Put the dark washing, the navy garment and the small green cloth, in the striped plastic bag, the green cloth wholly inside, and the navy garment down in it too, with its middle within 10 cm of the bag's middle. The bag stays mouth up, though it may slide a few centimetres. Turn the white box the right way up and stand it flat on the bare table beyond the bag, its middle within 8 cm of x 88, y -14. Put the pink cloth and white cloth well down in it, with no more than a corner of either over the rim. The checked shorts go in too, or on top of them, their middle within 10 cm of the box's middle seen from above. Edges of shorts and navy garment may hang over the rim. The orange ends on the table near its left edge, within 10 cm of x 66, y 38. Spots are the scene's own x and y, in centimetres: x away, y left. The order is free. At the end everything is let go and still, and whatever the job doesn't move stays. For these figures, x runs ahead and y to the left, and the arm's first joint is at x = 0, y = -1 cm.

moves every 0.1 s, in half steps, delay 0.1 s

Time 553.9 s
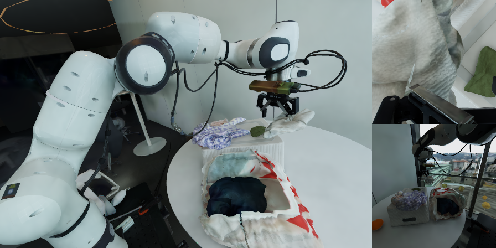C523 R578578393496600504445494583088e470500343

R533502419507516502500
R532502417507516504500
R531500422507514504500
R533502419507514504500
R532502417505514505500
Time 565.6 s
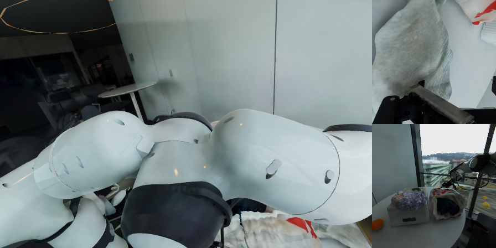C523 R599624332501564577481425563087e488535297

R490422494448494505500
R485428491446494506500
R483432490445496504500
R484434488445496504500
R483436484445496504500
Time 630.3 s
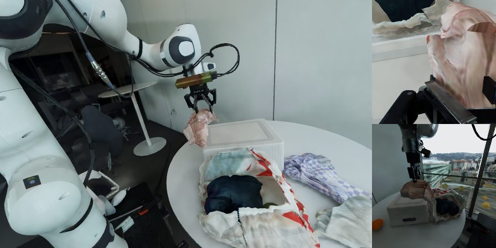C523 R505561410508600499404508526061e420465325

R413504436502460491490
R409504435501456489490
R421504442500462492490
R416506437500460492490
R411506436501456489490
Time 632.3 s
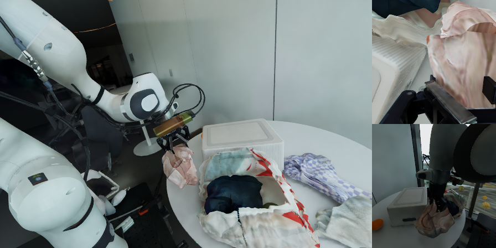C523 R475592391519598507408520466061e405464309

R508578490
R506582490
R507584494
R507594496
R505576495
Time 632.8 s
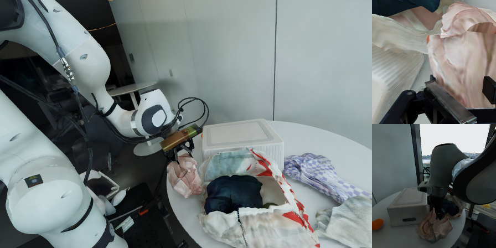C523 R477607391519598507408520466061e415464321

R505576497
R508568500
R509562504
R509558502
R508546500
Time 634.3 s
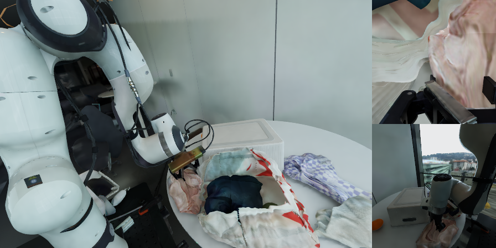C523 R478631391519598506408520466068e437473340

R498500499502502501520
R496498499502502501510
R495498497
R497500495
R497500495
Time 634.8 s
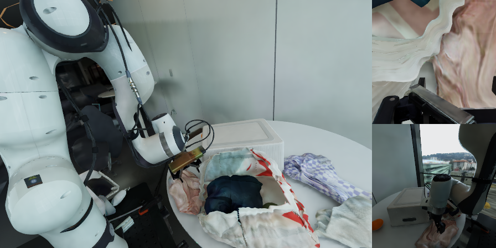C523 R478631392519598507408520467088e438473341

R497500495
R497500495
R497500495
R497498497
hold
hold
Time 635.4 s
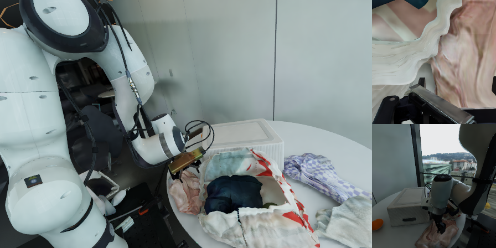C523 R478631391518598507407519468088e437473340

hold
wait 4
R496464499492488492500
R489432497483478484500
R487412505477470475500
R488400516474466470500
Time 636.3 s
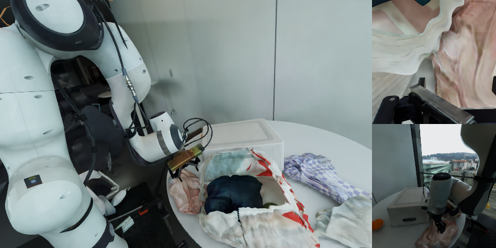C523 R477627392521598505410521462088e434471339

R489412538473464468492
R492428558471464468492
R499448577472464470488
R508462593472466470495
R515476583477474477495
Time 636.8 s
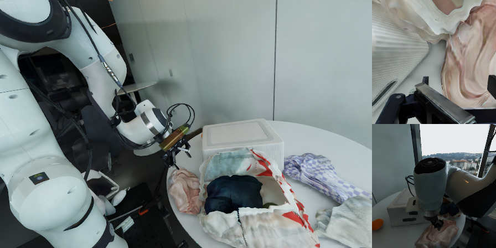C523 R474613400537593497425528440076e422466333

R519484590479472476494
R521490596477470475494
R520494584480476478494
R521498590477472477494
R524502591476470473494
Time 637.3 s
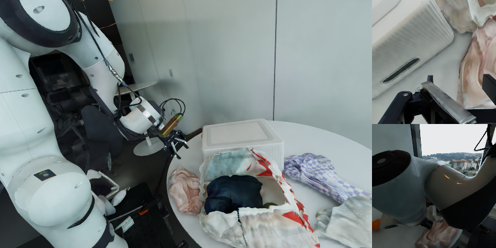C523 R474608413550587493440529426067e422468339

R531508589473468468490
R533518588470472464500
R539528579467476461491
R544536573467478459500
R548546564469480459493
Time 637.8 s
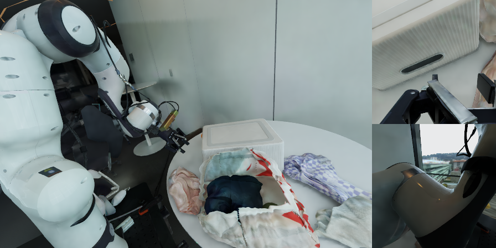C523 R478608423566574489458524412054e424473350

R551550559469480459500
R553554554470480456492
R554554550472482456500
R541542545481486466500
R538538544483488467496
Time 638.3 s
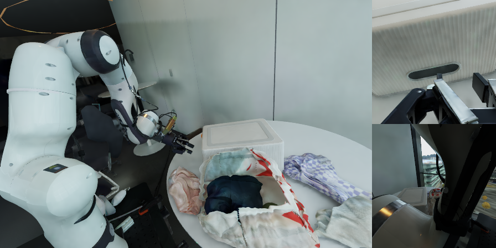C523 R486616428583554484474511404044e426485366

R536532542486488469500
R535528540486486469500
R527524539491488473500
R524522535492490477496
R522518536494490479500
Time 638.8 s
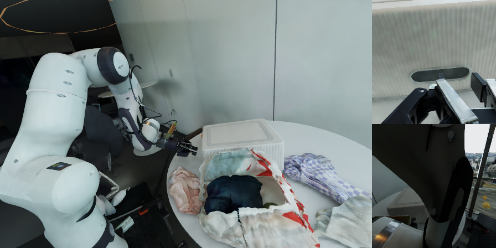C523 R490621430590541484480504402040e426493375

R524516535494490477500
R521518534492490477500
R521520534492490477500
R519520534493488479500
R515516533495490483500
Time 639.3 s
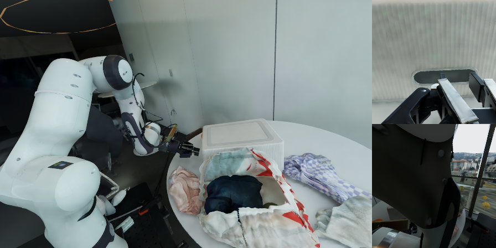C523 R493622431593534484483501401036e426498378

R512510530496492486500
R508506529499492488500
R508502529499492490500
R507502527499494490500
R507502525500494492500
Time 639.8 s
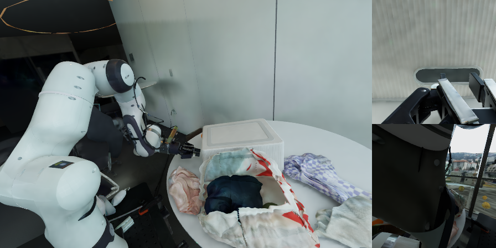C523 R494624432594531485485499401036e426500381

R504504522500494492500
R502506516500496494500
R500504508
hold
hold
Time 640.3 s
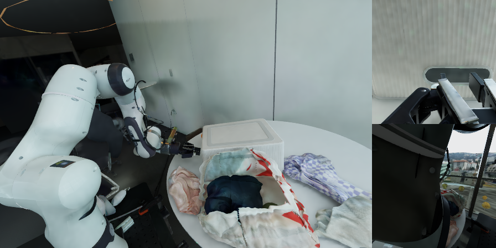C523 R494624435596527488487499401036e425503383

R501498498
R501498496
R499498496
R499498496
R499498496
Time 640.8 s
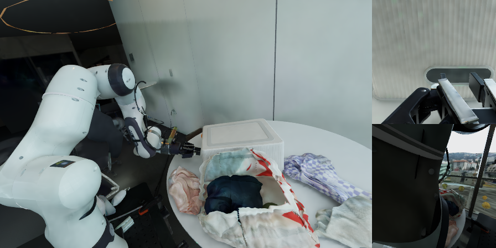C523 R495624435596526487487500401036e424503383

R499498496
R499498496
R499498496
R499498496
R499498496
R499498496
R499498496
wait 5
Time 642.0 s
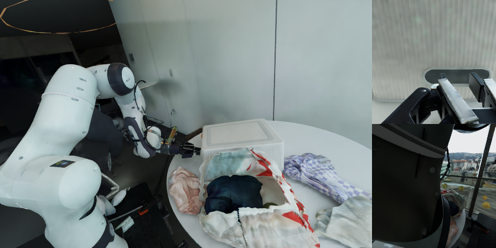C523 R495624435596526487487500401036e425503382

hold
R499504502
R506508498
R513512495
R518514491
R522518490
R525518493
R526518497
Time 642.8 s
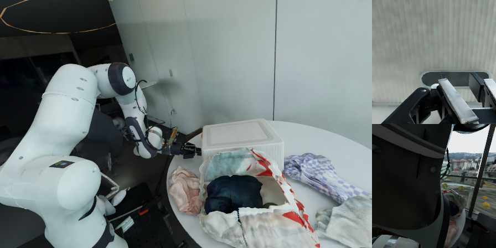C523 R497624433596527487487500401036e426503382

R529518499
R529518499
R531520500
R535520499
R539520500500500500507
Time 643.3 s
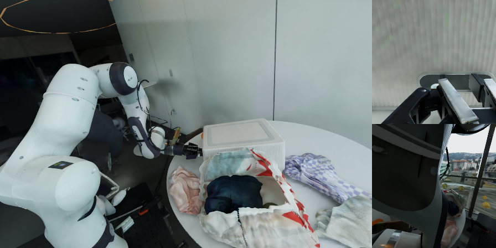C523 R501625432595527488487500401036e428503382

R538520503500500500507
R534520506500500500505
R527516508
R525516510499500498512
R526516512499500498512
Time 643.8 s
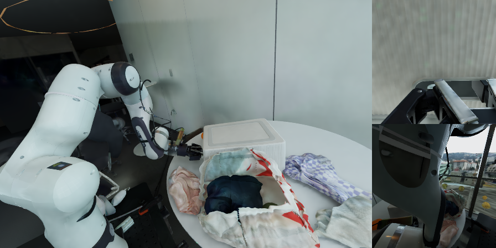C523 R505627430595528488487500401043e430504381

R528516511499500498512
R530516511
R524516512499500498532
R520514513499500498532
R516512514499500498532
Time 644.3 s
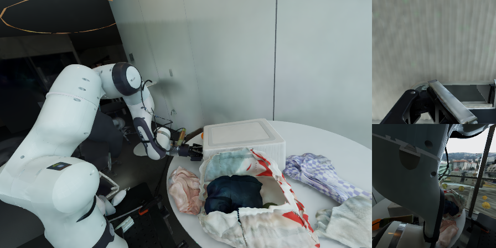C523 R508628430595528488487500401060e431504381

R514512513499502498523
R511512512499502498517
R511512512499502498517
R509512510499502498517
R504512507499500498517
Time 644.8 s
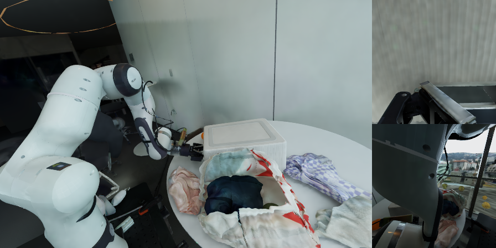C523 R509628431595528488487500401070e431505382

R502512506500500500517
R499512502500500500517
R499512502500500500517
R497512503500500500517
R496512501500500500517
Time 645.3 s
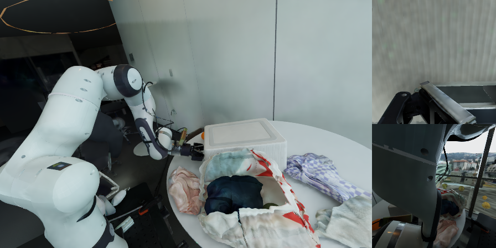C523 R510628431596527488487500401070e431506382

R496512501501500502517
R496512501501500502517
R496512499501500502517
R496512499501500502517
R496512499501500502517
R496512499501500502517
R498488501501500502517
R502464499501500502517
R506438500501500502517
R513410501501500502517
R522376498501502502517
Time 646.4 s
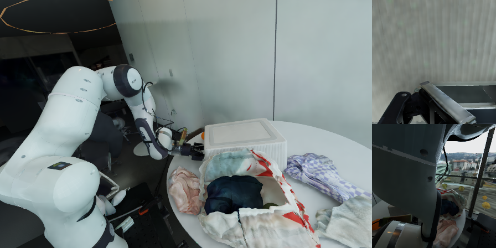C523 R510627432596527488488500401070e431505382

R528350495501502502517
R533328485499502502517
R521360478499502502517
R522356474499502502517
R524354471498502501518
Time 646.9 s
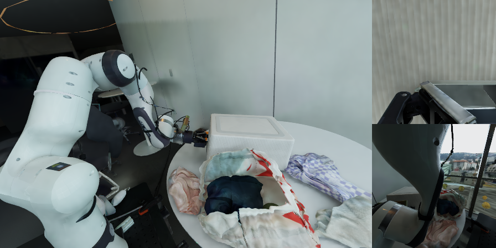C523 R517608435596527488487501401070e431495375

R530340472498502501518
R536334472498500507517
R538332472500500515518
R539338469499500519518
R539344469499500521518
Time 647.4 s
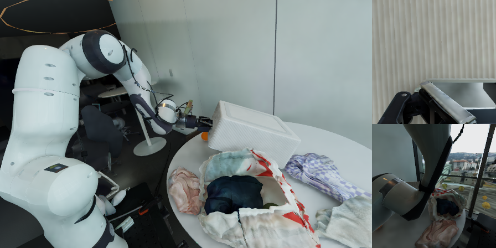C523 R526586436595530488487502401070e431484364

R536358470499500527518
R535370474500498533517
R536380480502498541517
R538386486503498545517
R538394488502496549517
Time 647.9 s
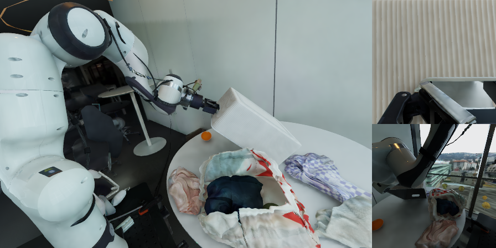C523 R535566434586549488485502401070e431475351

R537404492502494549517
R536414495502494549517
R534420497505494550517
R532428502505492550517
R534432506505492550517
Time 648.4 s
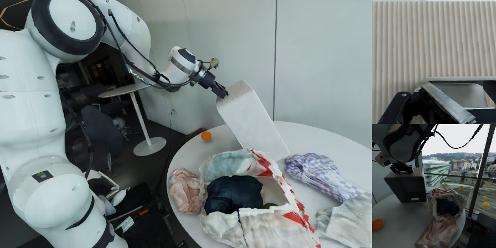C523 R544553432566575491484502401070e434474346

R534436506503494551517
R537440509503494553517
R538440513503494553517
R543438516505494552517
R546438519511492549517
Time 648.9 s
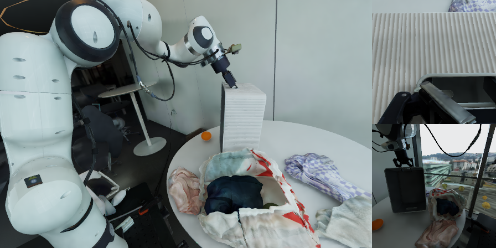C523 R551546430538592494484500401070e443479348

R547438521516492545517
R533450523514492531517
R521454524511492518517
R508452523510492506517
R490458517507492504517
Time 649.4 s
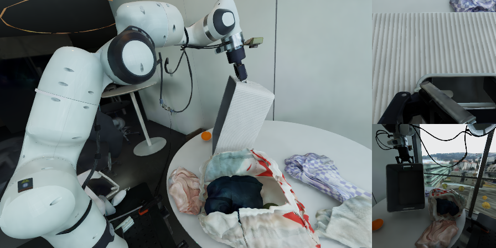C523 R560543431518598498484501401070e458494355

R480462511505492505517
R478464504504494507517
R482468501503496505517
R489480499503498503517
R497494497501498502517
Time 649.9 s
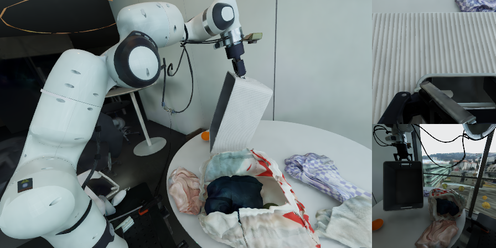C523 R558538433516599501487503401070e459496356

R499504496501500502517
R499506496498500501517
R498504499500500500517
R498504501500500500517
R498502501500500500517
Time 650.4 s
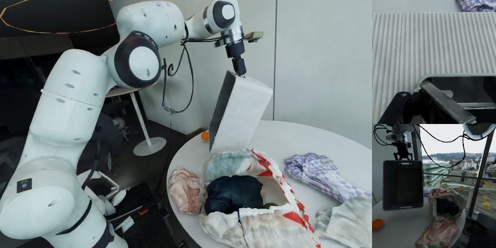C523 R558537433515599501487503401070e459496356

R498502501500500500517
R499502498500500500517
R499502498502512499517
R499502498502524499517
R500500500508550500517
R500498500510568499517
R500498500515594500517
R502496499516612500517
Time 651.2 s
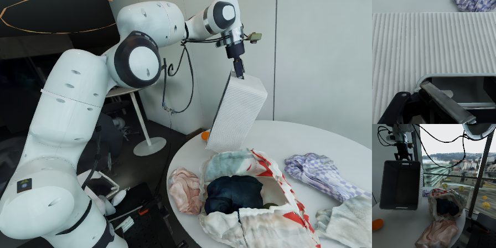C523 R558538433515599502465507406070e459496356

R501496502518630499517
R501496502520640499517
R501496502520646499517
R502496501522650498517
R502494501522650498517
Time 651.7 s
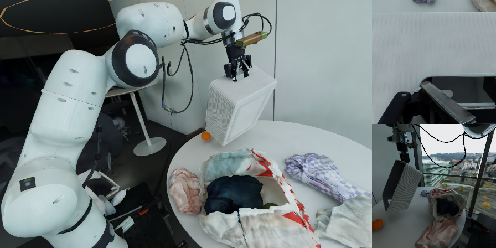C523 R557538433514599501408513462070e458496357

R504492501522652498517
R504490501522652496517
R504490501522652496517
R504490501522648496517
R504490501522644496517
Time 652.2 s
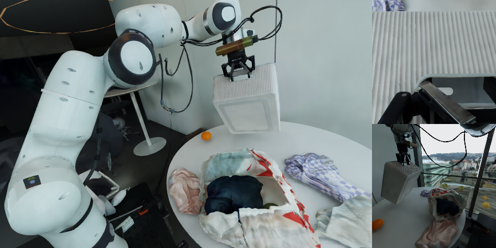C523 R557539433513599501416510554070e457496358

R504490499519634495517
R501488498517626495517
R501488498515610496517
R499488498514596496517
R499488498511576495517
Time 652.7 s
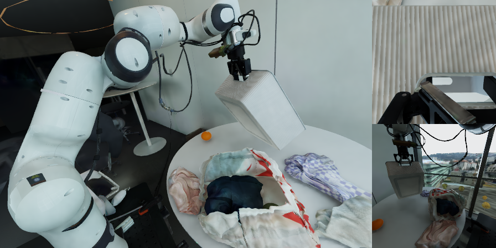C523 R557539433513599501480502598070e456495359

R501488498509562496517
R502488499507540494517
R502488499503524495517
R499488498503514495517
R499488498501508496517
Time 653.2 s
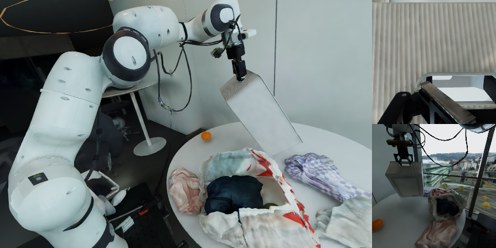C523 R558539433514599501510497599070e455495359

R499488498501506496517
R499488498501506496517
R498490499501504496517
R498492499499502496517
R498496499499500498517
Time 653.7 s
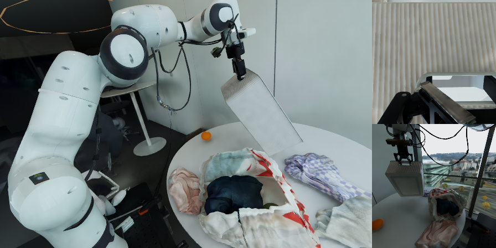C523 R558538433515599502512496599070e454494359

R499500498498500499517
R503502497498500499517
R506502498498500499517
R506502498498500499517
R498530494496500499517
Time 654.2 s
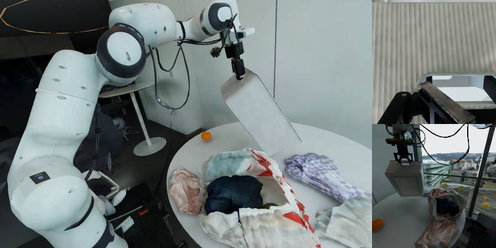C523 R557538433515599502513496599070e453493359

R493558487493500498517
R491556488494500500517
R466558488495500497517
R444552490494500493517
R420540494495500489517
